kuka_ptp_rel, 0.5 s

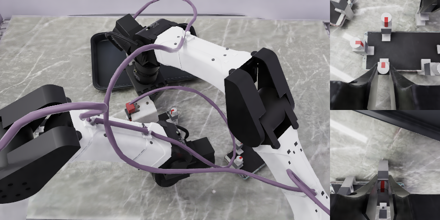R joints 43 140 124 -57 4 15, 375 48 50, 28 15 -95, 48 -88 0, 16. L joints -67 113 67 -52 -60 -99, 243 62 46, 77 40 -50, 46 -89 0, 16. Camera -116 2 711, 57 0 -82, 0 -100 0

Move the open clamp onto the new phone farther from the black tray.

R: PTP_REL {A1 0.05, A2 -1.22, A3 4.24, A4 -6.98, A5 0.06, A6 -0.71}
R: GRIP(0.0)
L: PTP_REL {A1 0.19, A2 -0.02, A3 0.04, A4 -1.00, A5 -0.01, A6 -0.75}
L: GRIP(36.5)
